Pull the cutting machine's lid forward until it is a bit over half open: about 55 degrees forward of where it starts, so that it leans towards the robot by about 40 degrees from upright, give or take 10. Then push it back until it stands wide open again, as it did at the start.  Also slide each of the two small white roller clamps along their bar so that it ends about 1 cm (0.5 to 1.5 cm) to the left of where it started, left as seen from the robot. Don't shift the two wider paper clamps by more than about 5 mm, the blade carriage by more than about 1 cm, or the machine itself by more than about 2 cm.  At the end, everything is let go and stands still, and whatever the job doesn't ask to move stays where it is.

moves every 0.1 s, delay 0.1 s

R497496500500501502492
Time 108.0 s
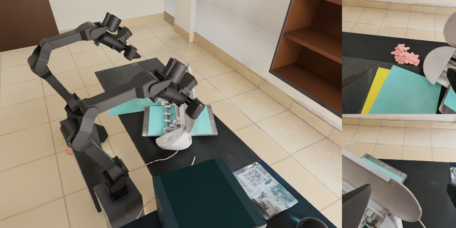C542 R522644427563564544555503417087 L457642523563563545558500418085

R493491501500502505493
R482489509501503510493
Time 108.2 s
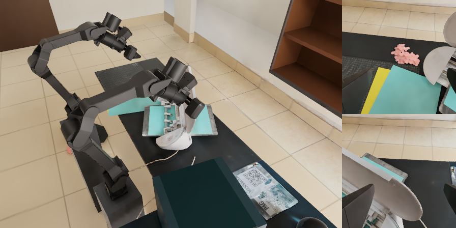C542 R521644427561566544555504417078 L457642523563563545558500418085

R473490516501503513495
R465504526499503517490
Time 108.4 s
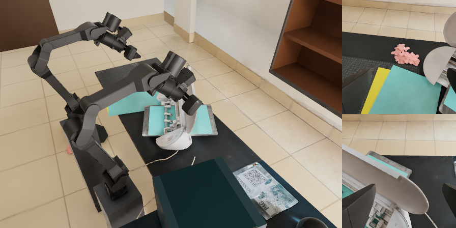C542 R517641429557570543553509416072 L457642523563563545558500418085

R462516534498504519500
R463530540495507519489
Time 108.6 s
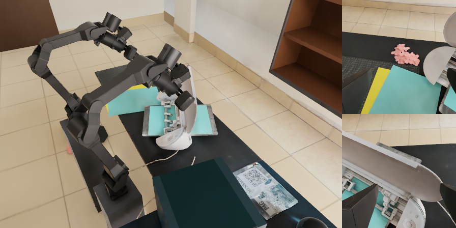C542 R510643435549577541550514414065 L457642523563563545558500418085

R464538542493509518500
R468544541491512515488
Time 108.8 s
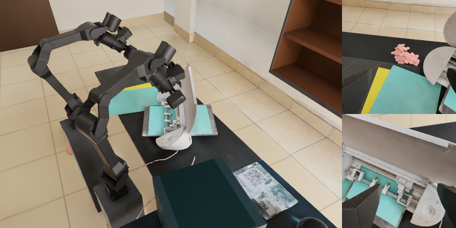C542 R502649443541584535543516411058 L457642523563563545558500418085

R471547540490514513500
R477547536490516508491
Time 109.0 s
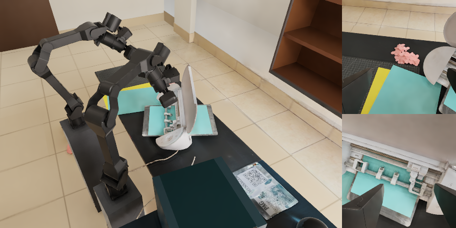C542 R496659451534590526533514407051 L457642523563563545558500418085

R482546532490517505500
R490542523491516503500
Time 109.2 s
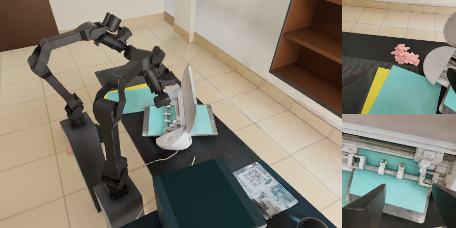C542 R492668458532594515522508403047 L457642523563563545558500418085

R495537517493514501500
R500526509495510500500
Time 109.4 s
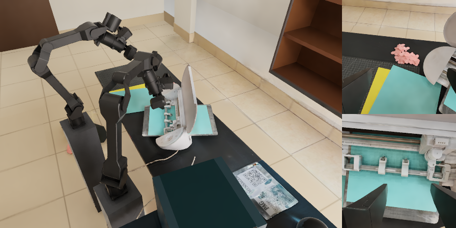C542 R490677462531595505511502401049 L457642523563563545558500418085

R502517505497508500500
R502507502499504500500
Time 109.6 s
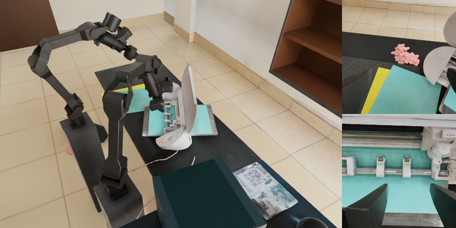C542 R490682464532595500505498400048 L457642523563563545558500418085

hold
hold
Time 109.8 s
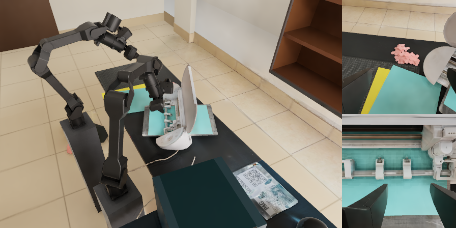C542 R490683464532595498502497400048 L457642523563563545558500418085

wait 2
R504505501502500499500
R507511501503499499500
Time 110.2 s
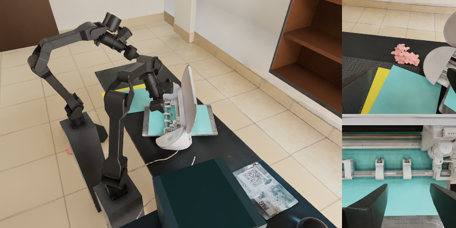C542 R490683464532595498502498400048 L457642523563563545558500418085

R511521501
R514528502
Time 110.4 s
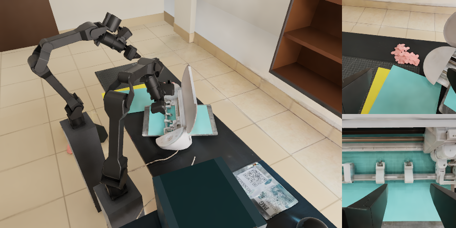C542 R492686464533595501502500400048 L457642523563563545558500418085

R514531501
R513530501
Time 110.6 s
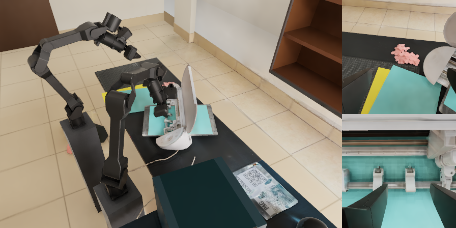C542 R495692464533594501502500400048 L457642523563563545558500418085

R509522501
R505516502
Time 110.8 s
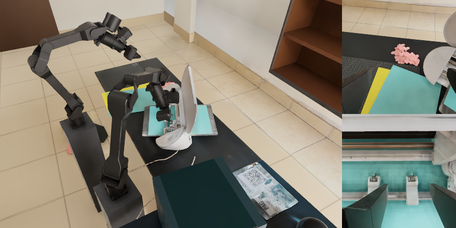C542 R498697464533595501502500400048 L457642523563563545558500418085

R501508505
R500504508
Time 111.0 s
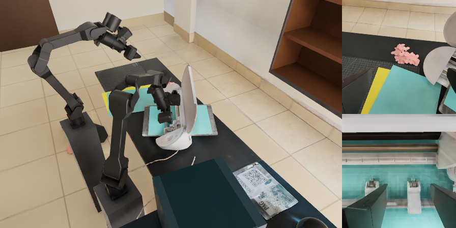C542 R499700465533595501502500400048 L457642523563563545558500418085

R499501509
R499500508
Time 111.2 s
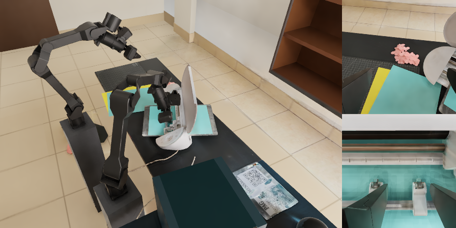C542 R499700466533595501503500400048 L457642523563563545558500418085

R500500507
R499500507
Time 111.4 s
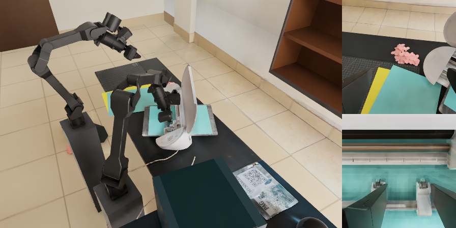C542 R499700467532595500503499400048 L457642523563563545558500418085

R499501506
R500500503
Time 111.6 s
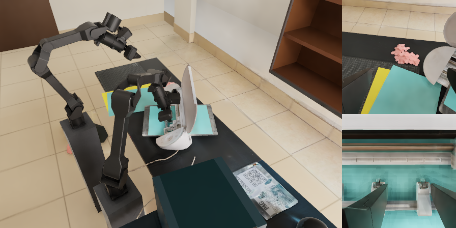C542 R498700468532595500503499400048 L457642523563563545558500418085

R499498502
R499496502
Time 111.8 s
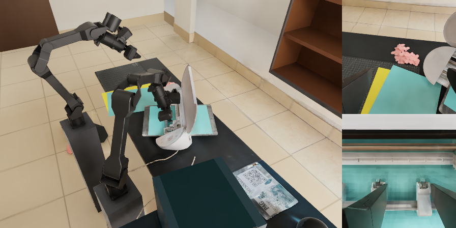C542 R498700469532595500503499400048 L457642523563563545558500418085

R494486502
R489477501
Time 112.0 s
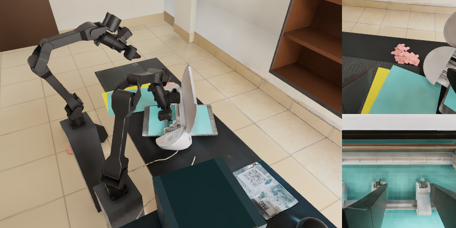C542 R498699469532595500503499400048 L457642523563563545558500418085

R483472501
R479472499
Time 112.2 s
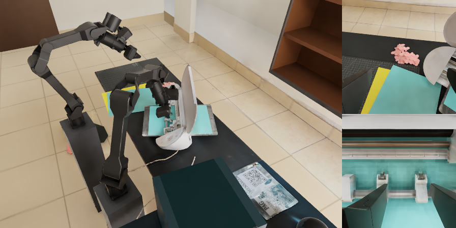C542 R496694469532595501503500400048 L457642523563563545558500418085

R486483500
R496494500
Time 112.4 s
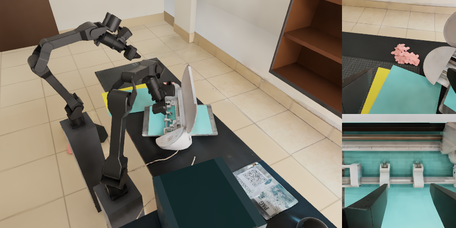C542 R492689469532595501503500400048 L457642523563563545558500418085

hold
hold
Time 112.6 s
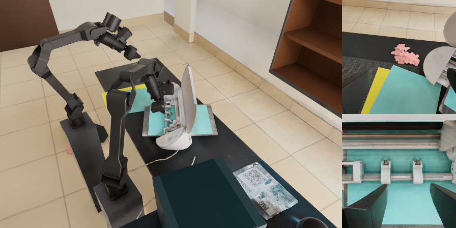C542 R491688469533595501502500400048 L457642523563563545558500418085

hold
hold
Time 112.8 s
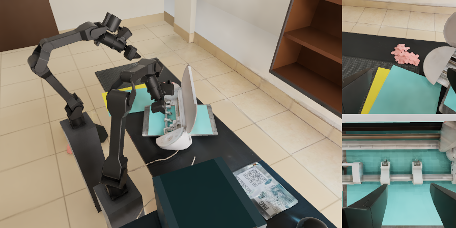C542 R491689469533595501502500400048 L457642523563563545558500418085

R499497500500497500500
R500495500500495500500
R500488500500489500500
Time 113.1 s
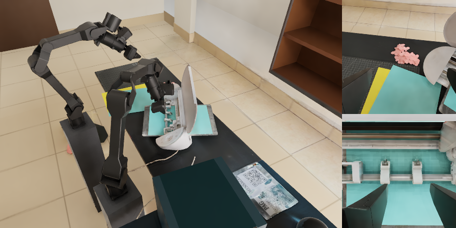C542 R491688469533595501505500400048 L457642523563563545558500418085

R500481500500484500500
R501474499500476499500
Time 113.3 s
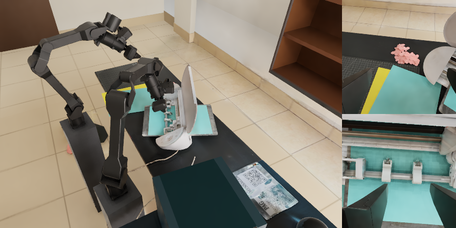C542 R491685469532595504513500401048 L457642523563563545558500418085

R502470498500472498500
R504465496500468496500
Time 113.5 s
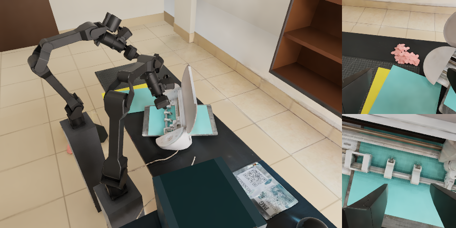C542 R492680469531594510530500405048 L457642523563563545558500418085

R505462495500466495500
R509459492501464492500
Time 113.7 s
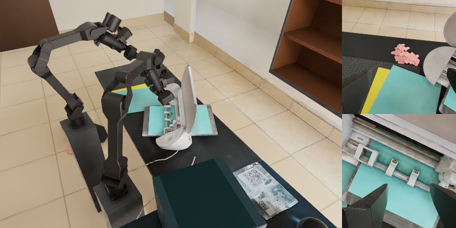C542 R493673468530594517551499414048 L457642523563563545558500418085

R511459490501463489500
R517460488501464486500
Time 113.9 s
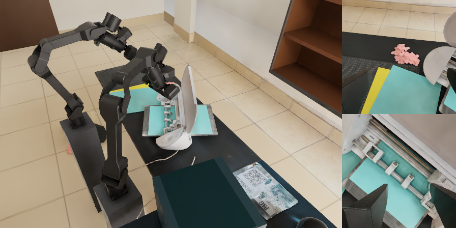C542 R495665467530592526571497430048 L457642523563563545558500418085

R521462488500465484500
R526468488500469482500
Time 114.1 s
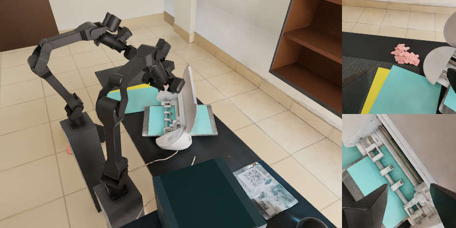C542 R499657464530589534586490450048 L457642523563563545558500418085

R529474489500472480500
R530483492499476480500
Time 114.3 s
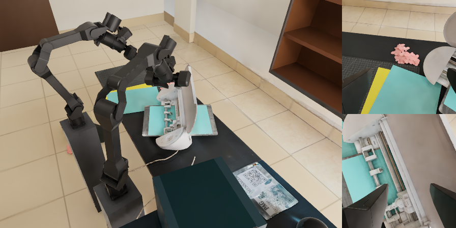C542 R504651462533585541593479469048 L457642523563563545558500418085

R530489495498479481500
R527495498498483484500
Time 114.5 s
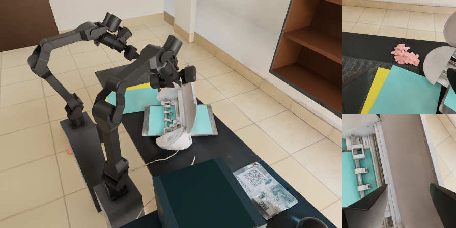C542 R511648460537580547593466485048 L457642523563563545558500418085

R522498499498486486500
R515500500498491491500
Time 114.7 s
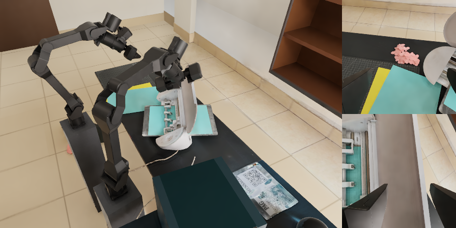C542 R516647460539577550590456496048 L457642523563563545558500418085

R509500500499494494500
R503500500500497497500
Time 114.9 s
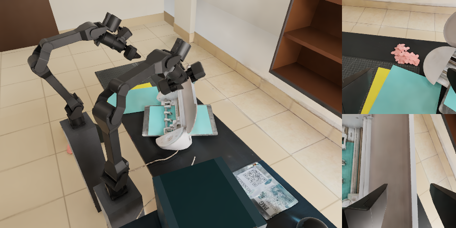C542 R519647460541575552587451502048 L457642523563563545558500418085

hold
hold
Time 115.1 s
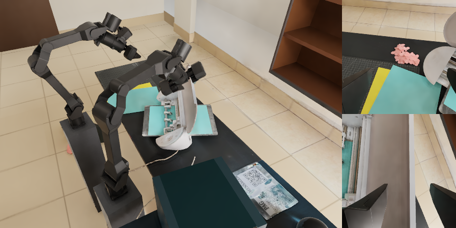C542 R519647460541575552586450504048 L457642523563563545558500418085

hold
hold
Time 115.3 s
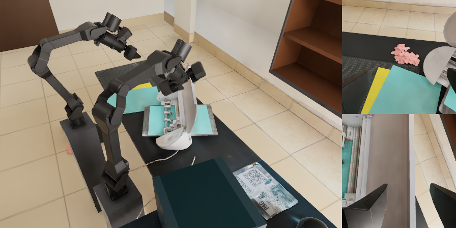C542 R519647460541574552586450504048 L457642523563563545558500418085

R502505498
R505510495
R509519497
